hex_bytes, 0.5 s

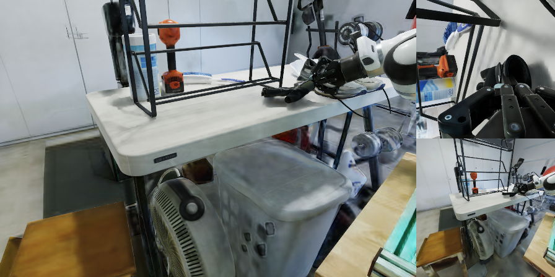R 325 197 819, -73 45 52, 43 89 -17, 3. Camera 255, -1 44 90, 100 1 0

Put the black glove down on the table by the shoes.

8018048027ED806815B40
